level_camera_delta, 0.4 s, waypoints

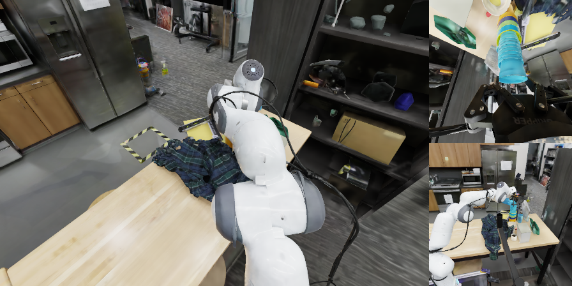R 108 530 821, -3 71 70, -100 -1 -4, 73. Camera 904, 1 73 68, 100 -1 0

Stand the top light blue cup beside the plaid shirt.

R502421502500501499486
